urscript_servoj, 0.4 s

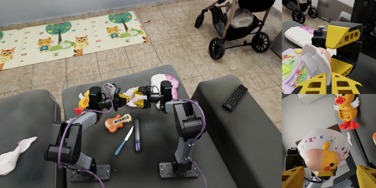R joints 9 107 49 40 -75 96, 360 -11 170, 9 99 -8, -40 -4 -92, 62. L joints -9 90 40 28 57 -4, 349 36 184, 38 -90 -20, -82 -43 38, 2. Camera -109 -17 935, 54 -3 -84, -3 -100 1
servoj([0.1543, 1.8749, 0.8612, 0.7022, -1.3133, 1.6669]) # right
rq_move(84) # right
servoj([-0.1549, 1.5632, 0.6922, 0.4916, 0.9919, -0.0749]) # left
rq_move(249) # left

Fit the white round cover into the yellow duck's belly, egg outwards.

servoj([0.1832, 1.9038, 0.9273, 0.7088, -1.2792, 1.6821]) # right
servoj([-0.1566, 1.5628, 0.6949, 0.4850, 0.9855, -0.0686]) # left
rq_move(255) # left
